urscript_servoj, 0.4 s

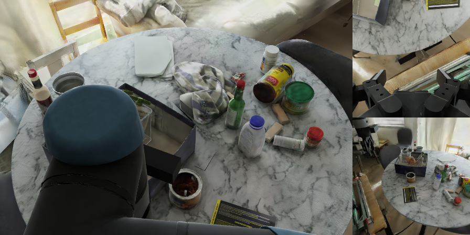R joints -204 -117 116 -90 -90 19, 331 -4 315, 1 0 -100, -68 -73 0, 85. Camera 146 -10 806, 62 -22 -76, -33 -94 0
servoj([-3.5671, -2.0360, 2.0260, -1.5697, -1.5734, 0.3260])
rq_move(0)

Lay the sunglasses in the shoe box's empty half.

servoj([-3.5182, -1.8555, 1.9460, -1.7618, -1.5247, 0.4944])
